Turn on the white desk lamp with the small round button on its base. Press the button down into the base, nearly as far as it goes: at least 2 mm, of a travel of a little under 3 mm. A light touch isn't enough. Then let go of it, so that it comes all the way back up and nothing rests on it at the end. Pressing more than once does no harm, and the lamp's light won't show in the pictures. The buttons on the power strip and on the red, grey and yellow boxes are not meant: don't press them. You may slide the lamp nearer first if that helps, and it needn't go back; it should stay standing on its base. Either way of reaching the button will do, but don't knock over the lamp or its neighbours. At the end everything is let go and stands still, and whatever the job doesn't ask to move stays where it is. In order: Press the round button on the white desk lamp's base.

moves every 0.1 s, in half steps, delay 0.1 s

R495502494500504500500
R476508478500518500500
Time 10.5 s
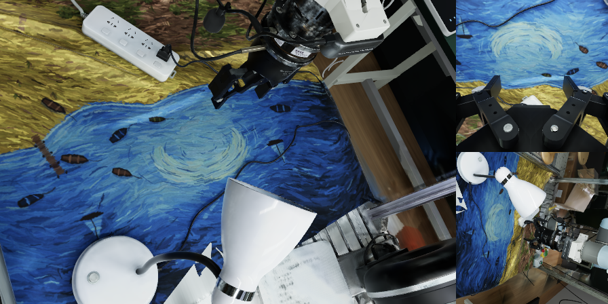C556 R564638346499600500588501548087

R450518453502538499500
R417530427502562499500
R383540402501584497500
R351550386501604497500
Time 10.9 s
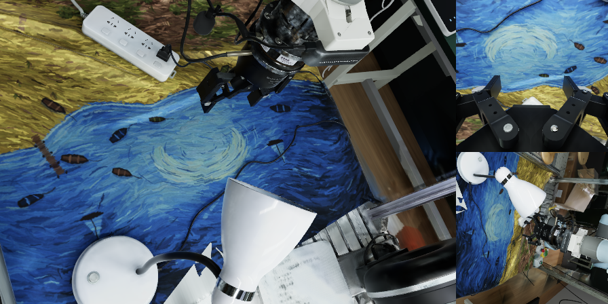C556 R559640342499600500594500535087

R324558377501618497500
R304562378501626497500
R293564383501626497500
R293564396504622498500
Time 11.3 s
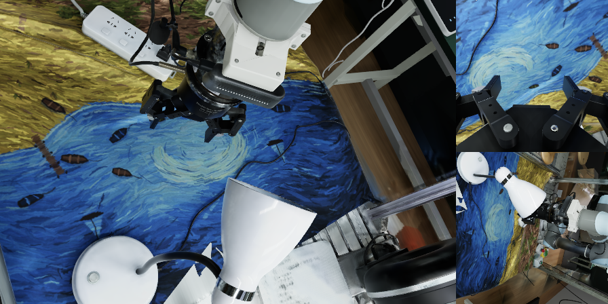C556 R539647328501600501599499490087

R306560413504612498500
R331552432502594499500
R372538452502572499500
R416526470500546500500
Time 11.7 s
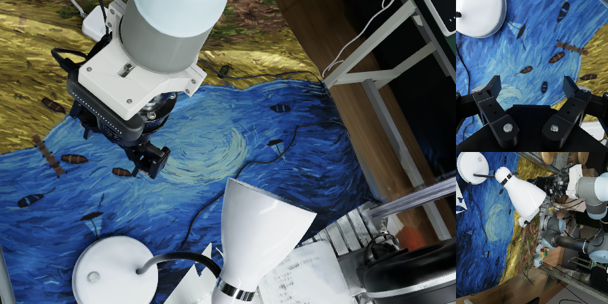C556 R514655316502600502582499442087

R451514482499526498500
R475506490499514498500
R486502494499506498500
R494502496
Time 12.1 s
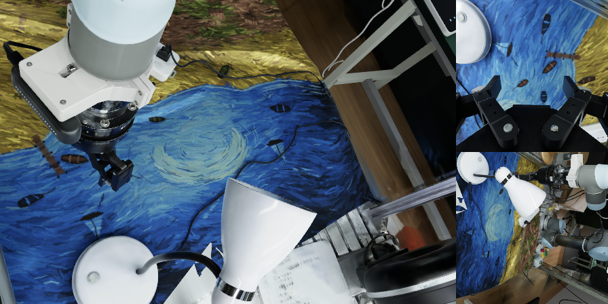C556 R509657314503600501575499434087

R496500497
hold
hold
hold
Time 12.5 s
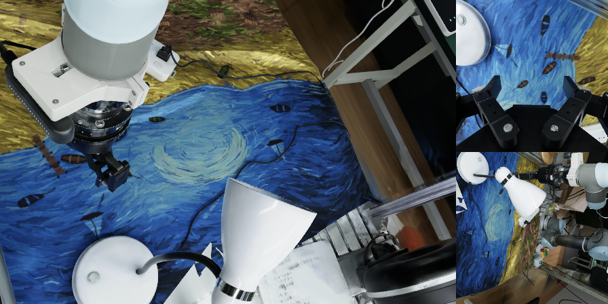C556 R508657314503600501574499433087

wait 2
R505504482
R517518434
R536540373
R560568317
R580594287
R568582329
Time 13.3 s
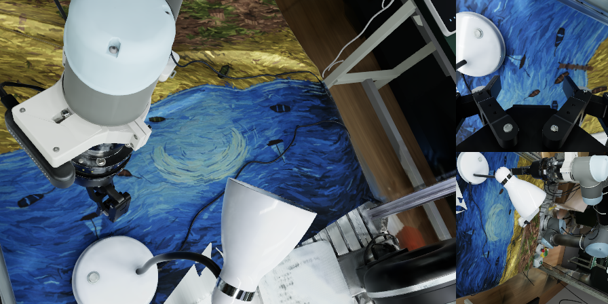C556 R512662297503600501574498433087

R573590344
R561578383
R545558420
R530538452
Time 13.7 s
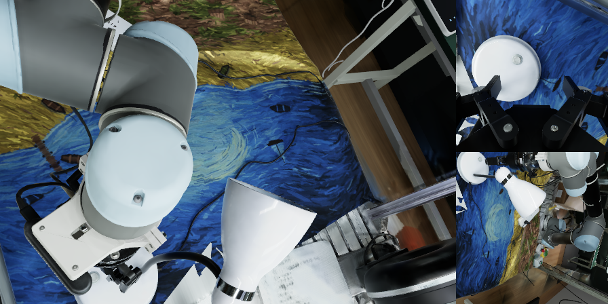C556 R519671280503600501574498433087

R517522476
R510510488
R505506496
R504502498
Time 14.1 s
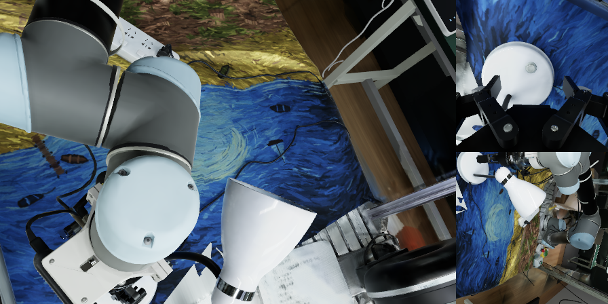C556 R522674276503600501574498433087

hold
hold
hold
hold
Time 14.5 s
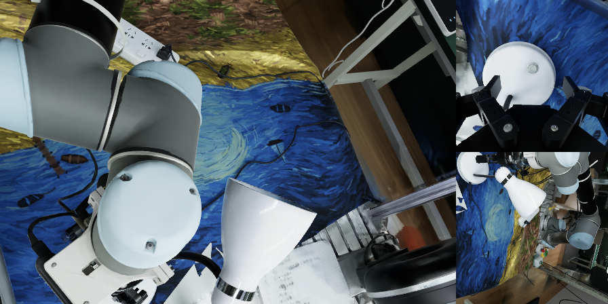C556 R522674276503600501574499433087

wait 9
R499506498500500500460
R499510498500500500460
R499514498500500500460
R499520498
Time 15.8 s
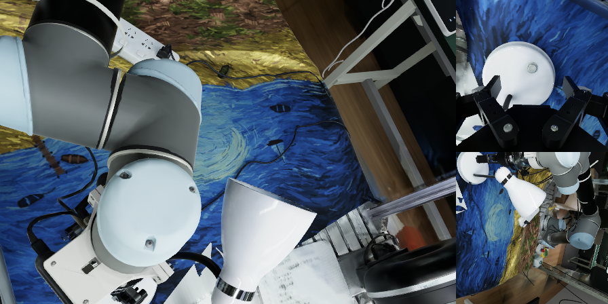C556 R522675276503600501574498433079

R499522498501500502460
R500524500501500502460
R500524500501500502460
R500524500500500500460
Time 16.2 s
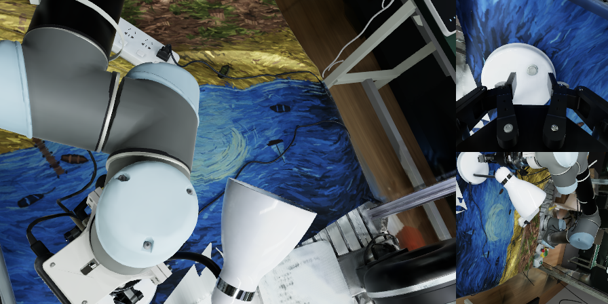C556 R522676275503600501574499433045

R503522501502500499460
R503522501502500499469
R503520501502500499483
R503520501502500499492
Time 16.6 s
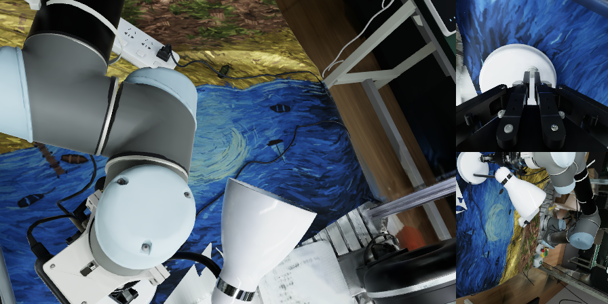C556 R522678275503600501574499433007

R500518500
R500516500
R500516500
R500516500
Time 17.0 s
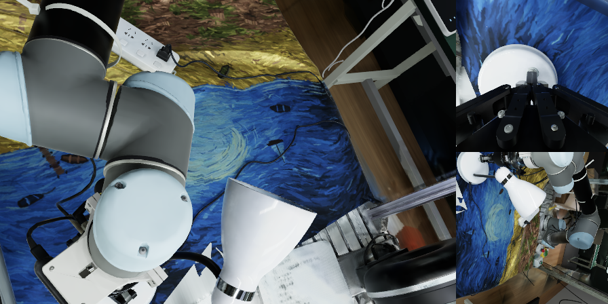C556 R522679275503600501574499433001

R500514500
R501512502
R501512502
R501512502
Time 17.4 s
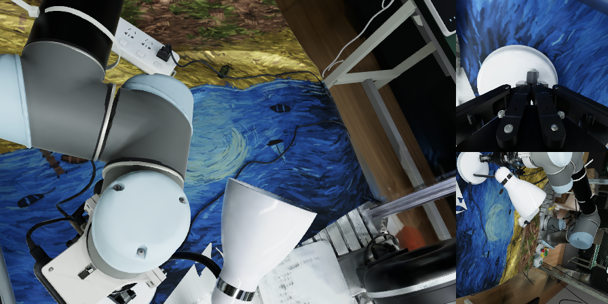C556 R522680275503600501574499433001

R500510500
R500508500
R500506500
R500506500
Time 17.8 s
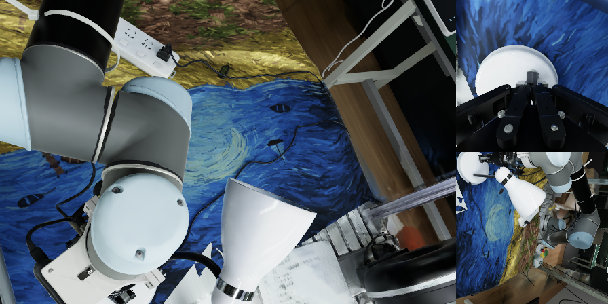C556 R522681275503600501574499433001

R500506500
R500506500
R500506500
R500506500
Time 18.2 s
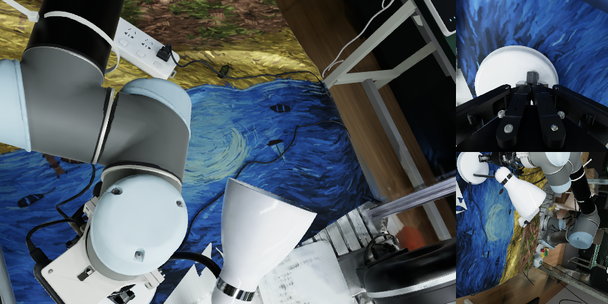C556 R522682275503600501574499433001

R500506500
R501504502
R501504502
R500500500
hold
R500498500
R501488502
R501476502
R501464502
R500464500
R500458500498500501540
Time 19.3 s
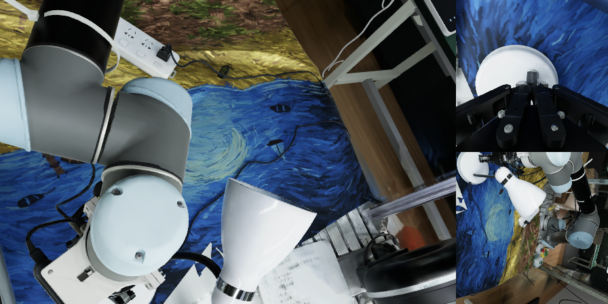C556 R522680275503600502574499433001

R499452498498500501540
R499446498498500501540
R499442498498500501540
R499450498498500501540
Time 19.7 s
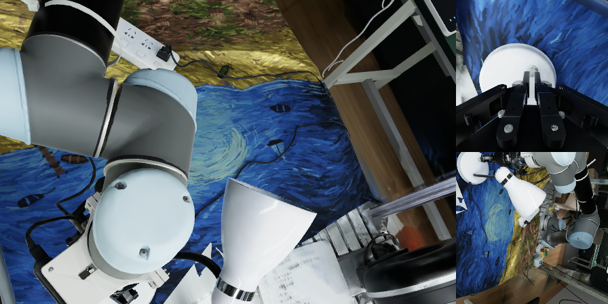C556 R522677275503600502574499433016

R499450498498500501540
R499448498500500500540
R499444498500500500540
R499442498499500498540
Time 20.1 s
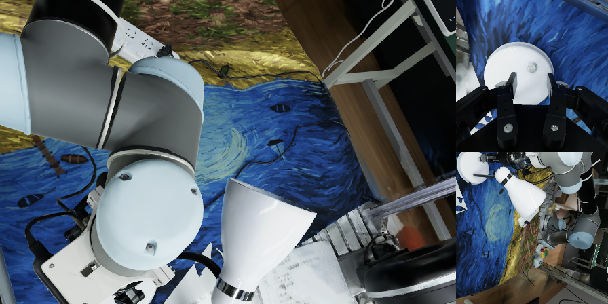C556 R522671275503600502574499433051

R499454498500500500531
R500468500500500500517
R500478500500500500509
R500486500
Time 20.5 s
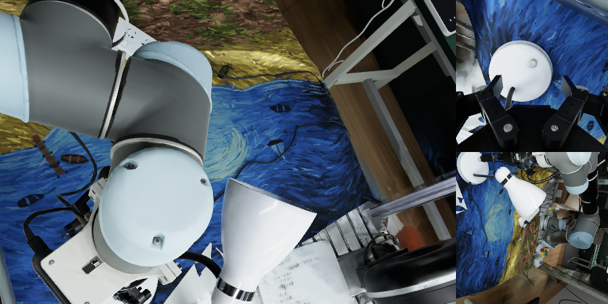C556 R522666275503600502574499433086

R500490500
R500494500
R500494500
R500496500
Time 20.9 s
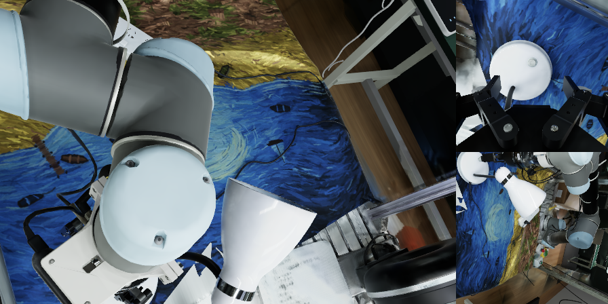C556 R522665275503600502574499433087

hold
hold
hold
hold
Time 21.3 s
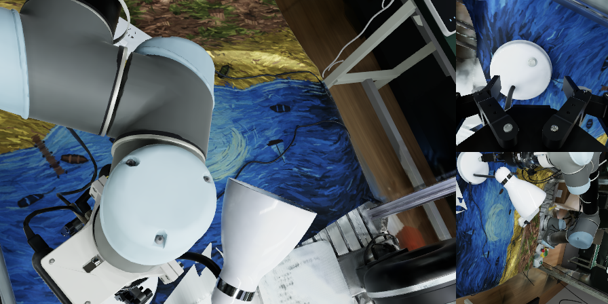C556 R522665275503600502574499433087

hold
hold
hold
hold
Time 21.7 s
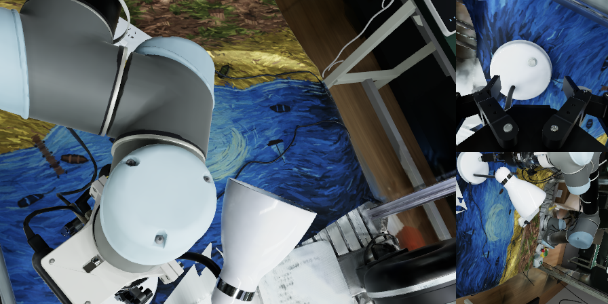C556 R522665275503600502574499433087

hold
hold
hold
hold
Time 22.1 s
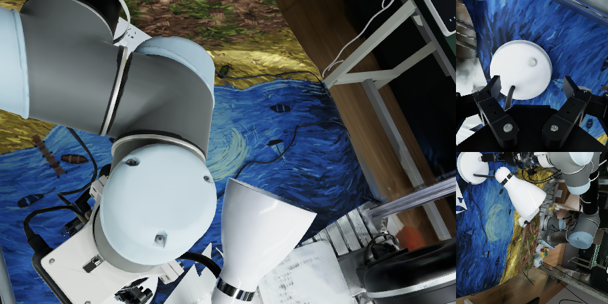C556 R522665275503600502574499433087

done
